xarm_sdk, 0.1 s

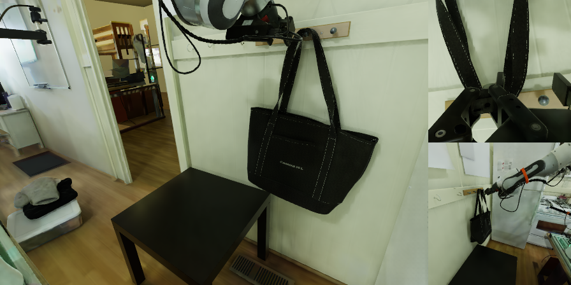R 802 -165 213, 82 -9 -57, 19 97 12, 60. Camera 72 -421 192, 74 56 -39, 57 -81 -8
arm.set_servo_cartesian([801.9, -164.8, 212.6, 168.4, 54.8, 159.4])
arm.set_gripper_position(579)

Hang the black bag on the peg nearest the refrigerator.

arm.set_servo_cartesian([825.6, -163.5, 183.7, 167.6, 53.9, 158.2])
arm.set_gripper_position(581)
